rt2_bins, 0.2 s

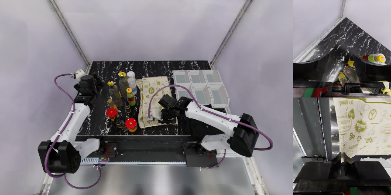R 143 -105 103, -2 32 -95, 100 7 0, 9. L 349 360 211, 81 42 -41, 54 -81 23, 86. Camera -121 11 854, 51 1 -86, 0 -100 -1

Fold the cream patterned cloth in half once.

0 146 131 162 127 128 128 255 128 128 128 128 128 128 0
